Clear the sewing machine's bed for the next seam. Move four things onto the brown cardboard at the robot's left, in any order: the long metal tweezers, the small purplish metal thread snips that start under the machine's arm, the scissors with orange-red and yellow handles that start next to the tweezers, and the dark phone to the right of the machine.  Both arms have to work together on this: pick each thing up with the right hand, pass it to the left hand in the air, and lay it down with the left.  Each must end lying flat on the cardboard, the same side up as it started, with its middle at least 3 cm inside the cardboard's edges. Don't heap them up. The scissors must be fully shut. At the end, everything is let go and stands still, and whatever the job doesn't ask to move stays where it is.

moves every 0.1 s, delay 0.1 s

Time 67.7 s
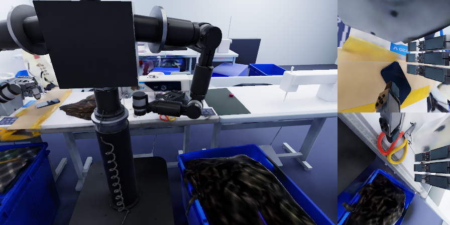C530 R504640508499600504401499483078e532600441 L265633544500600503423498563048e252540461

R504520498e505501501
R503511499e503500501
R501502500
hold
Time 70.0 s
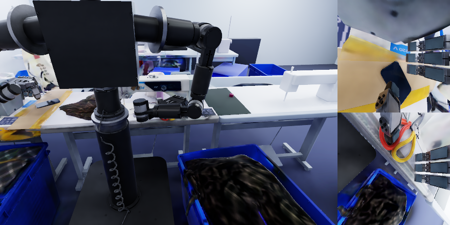C530 R505648507499600504402500482078e533600442 L265633544500600503423498563048e252540461

R500500500500500500493
R500500500500500500493
R500501500500500500495
R500501500500500500493
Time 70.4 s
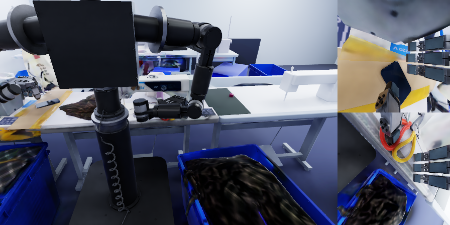C530 R505648507499600504402499482068e533600442 L265633544500600503423498563048e252540461

R500500500500500500494
R500500500500500500493
R500500500500500500495
R500500500500500500493
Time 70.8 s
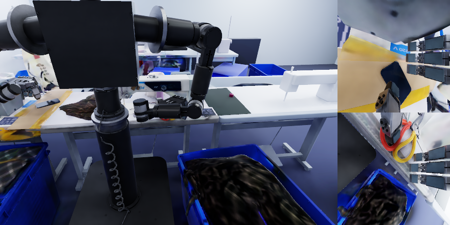C530 R505648508498600504402499482053e533600442 L265633544500600503423498563048e252540461

R500501500500500500495
R500500500500500500493
R500500500500500500494
R500501500500500500493
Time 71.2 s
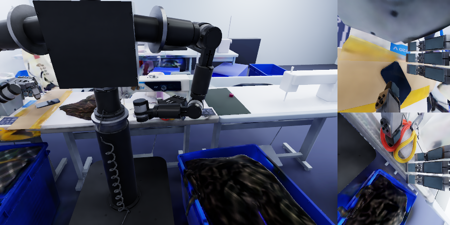C530 R505648508498600505402499482035e532600442 L265633544500600503423498563048e252540461

hold
hold
hold
hold
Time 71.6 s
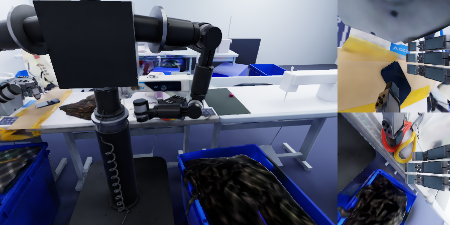C530 R505648508498600505402499482034e532600442 L265633544500600503423498563048e252540461

hold
hold
hold
R500498500500500500506
R500496500500500500506
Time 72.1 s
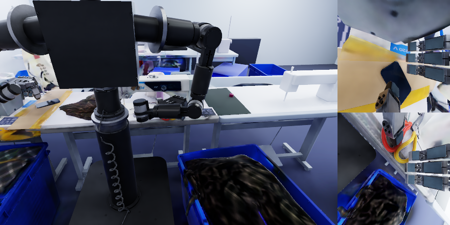C530 R505648508499600504402499482036e532600442 L265633544500600503423498563048e252540461

R500495500500500500517
R500495500500500500517
R500496500500500500520
R500497500500500500515
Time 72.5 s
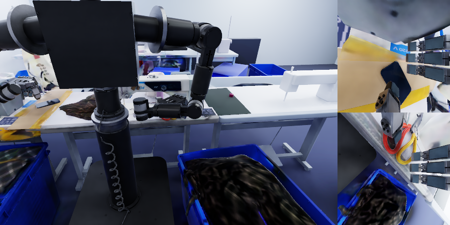C530 R505647507498600504402499482062e533600442 L265633544500600503423498563048e252540461

R500498500500500500513
R500498500500500500508
hold
hold
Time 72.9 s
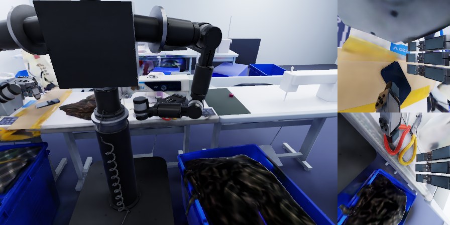C530 R505646507498600504402499482081e533600442 L265633544500600503423498563048e252540461

hold
hold
R501500501501499500506
R503500502501497500506
R503500502500497500500
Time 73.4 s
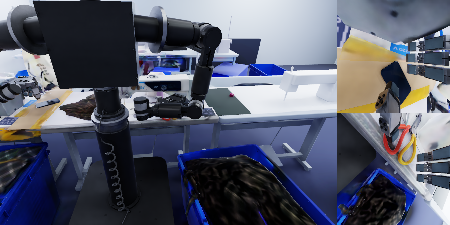C530 R505646508499600504402499481086e534600442 L265633544500600503423498563048e252540461

R502500502500497500500
R502500502500497500500
R502500502500497500500
R502500502
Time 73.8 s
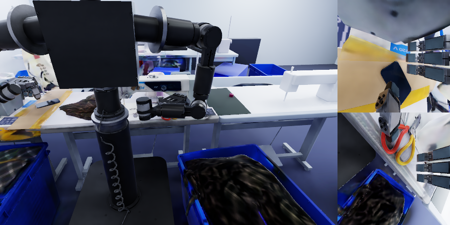C530 R506645509498600504403499477086e537600442 L265633544500600503423498563048e252540461

R501501501
R501501501500498501500
R502500502500497501500
R502500502501497500500
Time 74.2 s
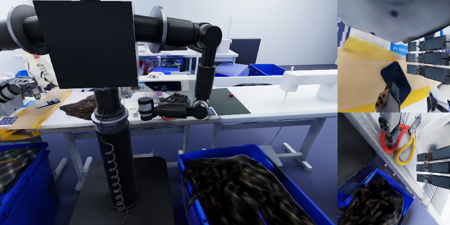C530 R507645509498600504403499475086e539600442 L265633544500600503423498563048e252540461

R502500502
R502500502500498500500
R502500501500497500500
R502500501
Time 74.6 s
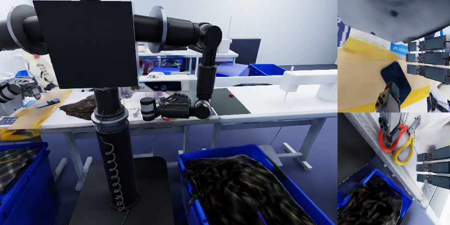C530 R507645510497600505404499471086e542600442 L265633544500600503423498563048e252540461

R501500501500498500500
hold
hold
hold
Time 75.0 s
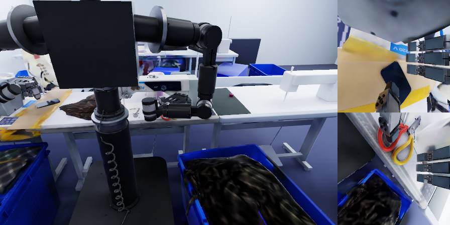C530 R508645510497600505405499469086e544600442 L265633544500600503423498563048e252540461

hold
R500501500
R500502500
R500502500
R500503500
R500503500
R500502500
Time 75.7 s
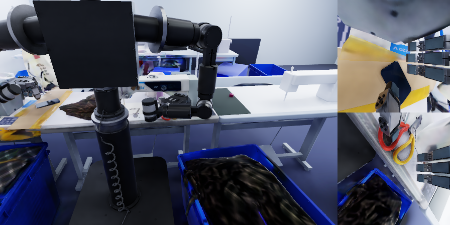C530 R508646510497600504405499469086e544600442 L265633544500600503423498563048e252540461

R500502500
R500502500
R500503500
R500503500
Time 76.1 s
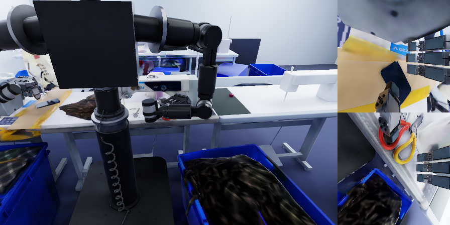C530 R508647510498600504405499469086e544600442 L265633544500600503423498563048e252540461

R499502500e498499495
R500502500e498499495
R500503500
R500503500
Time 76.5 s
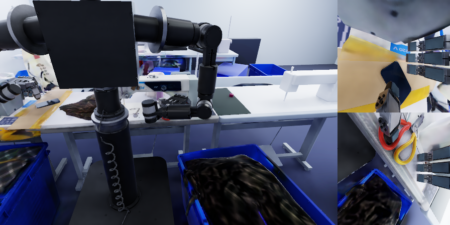C530 R508648510497600505405499469086e544600441 L265633544500600503423498563048e252540461

R500500500
hold
hold
hold
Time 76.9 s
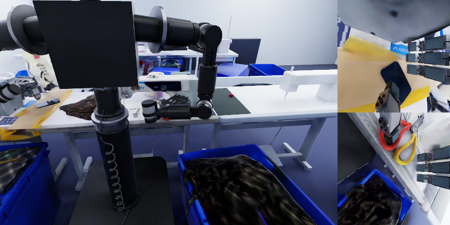C530 R508648510497600505405499469086e544600441 L265633544500600503423498563048e252540461

hold
R500501500500500500492
R500502500500500500492
R500502500500500500493
R500502500500500500491
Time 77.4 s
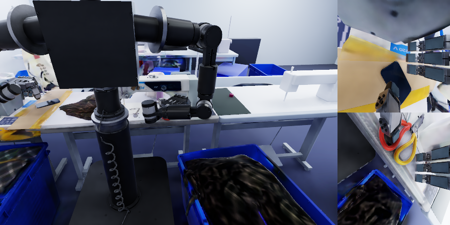C530 R508648510497600505405498469073e543600441 L265633544500600503423498563048e252540461

R500503500500500500494
R500503500500500500491
R500502499499500500493
R501502499499500500492
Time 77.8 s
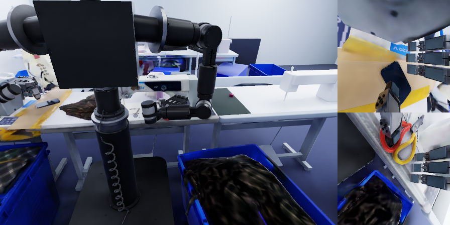C530 R507649511496600506405498469056e543600441 L265633544500600503423498563048e252540461

R501502500500500499494
R500502500500500499491
R501501499
R501501498
